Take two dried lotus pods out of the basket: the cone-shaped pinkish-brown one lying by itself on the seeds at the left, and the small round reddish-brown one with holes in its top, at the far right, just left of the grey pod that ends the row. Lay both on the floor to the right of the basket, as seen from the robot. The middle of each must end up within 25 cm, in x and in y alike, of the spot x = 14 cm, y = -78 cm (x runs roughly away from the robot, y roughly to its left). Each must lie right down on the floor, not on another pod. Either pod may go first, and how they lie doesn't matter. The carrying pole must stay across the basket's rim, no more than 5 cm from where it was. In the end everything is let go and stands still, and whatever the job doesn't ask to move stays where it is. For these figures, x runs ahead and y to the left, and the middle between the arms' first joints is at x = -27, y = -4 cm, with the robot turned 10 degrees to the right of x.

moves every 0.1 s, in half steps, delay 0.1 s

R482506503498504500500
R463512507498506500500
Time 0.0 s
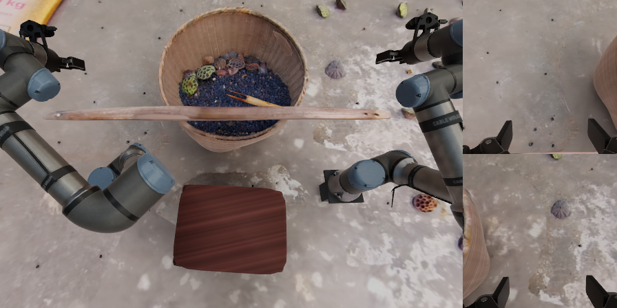C570 R646681405498588547600502502088 L357679396499588547600499504088

R421526516496512502500
R384538524494518502500
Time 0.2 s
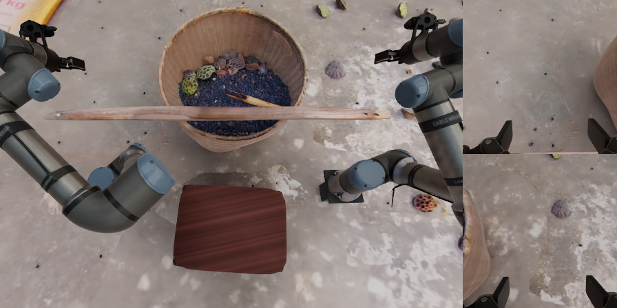C570 R644682406498588547600502501088 L357679396499588547600499504088

R345552531492524503500
R317560537490528503500
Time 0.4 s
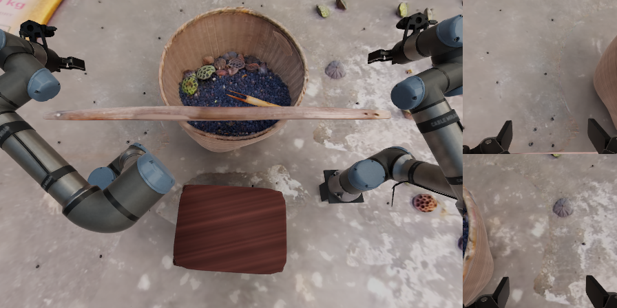C570 R638684407499589546600503497088 L357679396499588547600499504088

R299566540490532503500
R287570539488534503500
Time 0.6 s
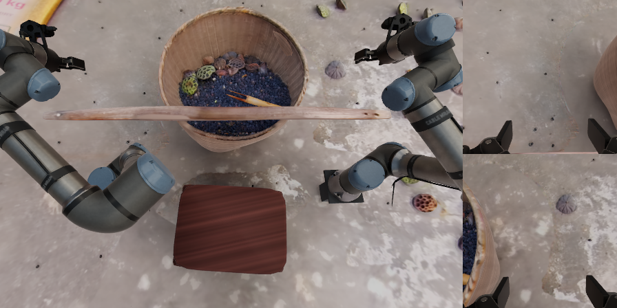C570 R627687409501590544600503491088 L357679396499588547600499504088

R281568540490534503500
R279570540490536503500
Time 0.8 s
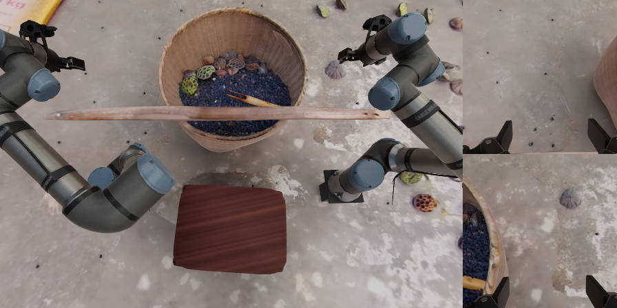C570 R614692412503591542599504484088 L357679396499588547600499504088

R277570540490536503500
R277572538490536503500
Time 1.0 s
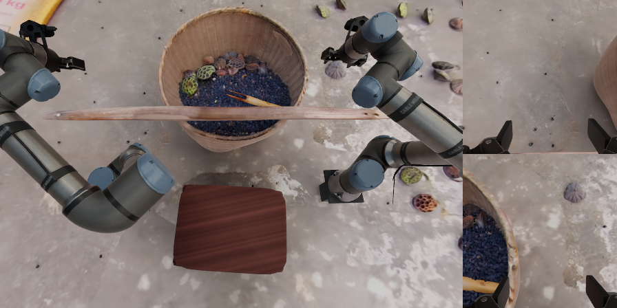C570 R601696415505592539597504477088 L357679396499588547600499504088

R277572538488536503500
R275572538488534503500
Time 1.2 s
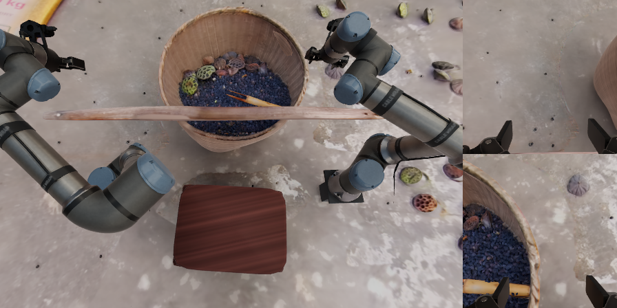C570 R588700417508593536595504470088 L357679396499588547600499504088

R275572536488534503500
R275574536488534503500
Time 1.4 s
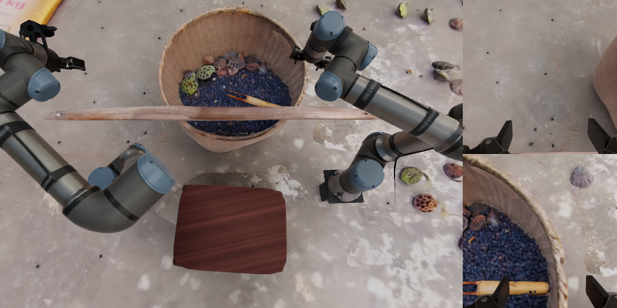C570 R574704420510594533593504463088 L357679396499588547600499504088

R275574532488536503500
R275576532488536503500
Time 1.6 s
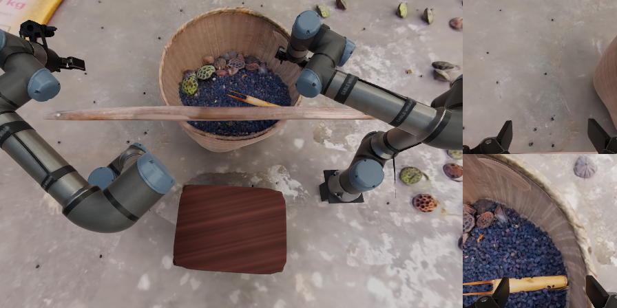C570 R564707421511594531591503458088 L357679396499588547600499504088

R273576528488536503500
R274578526488536505500
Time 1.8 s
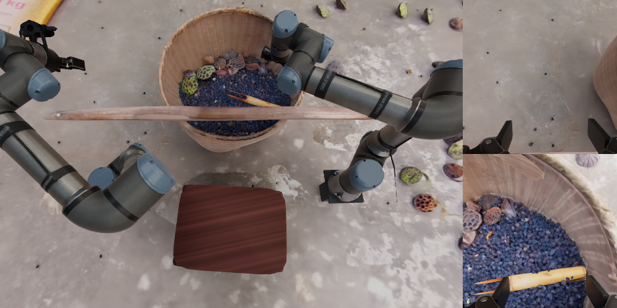C570 R547713424513595527586503449088 L357679396499588547600499504088

R274578520488536505500
R274580516488536505500
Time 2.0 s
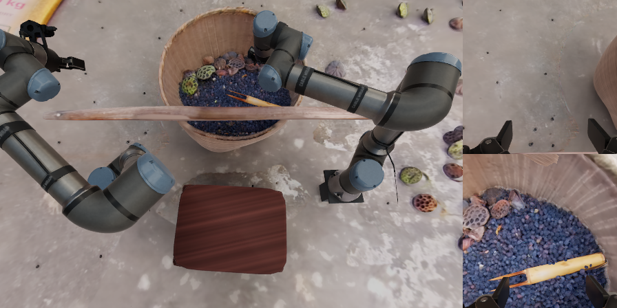C570 R534717426514596523582502443088 L357679396499588547600499504088

R275582508488538505500
R275582504486538505500
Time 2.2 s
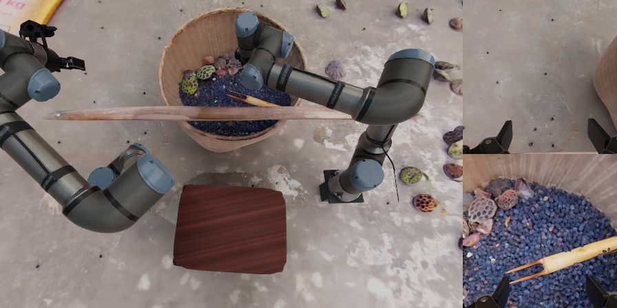C570 R524721427514597521579502438088 L357679396499588547600499504088

R276584492485538507500
R277586482485538507500
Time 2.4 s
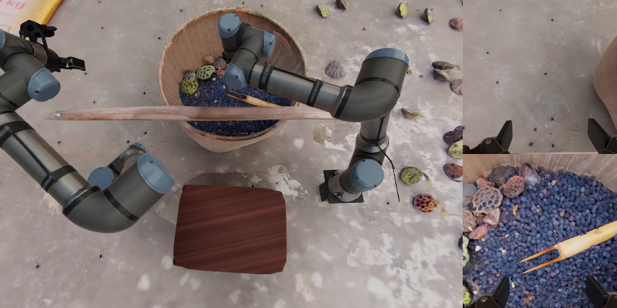C570 R507726427515598516572501431088 L357679396499588547600499504088

R282588464485540507500
R285590451485540507500
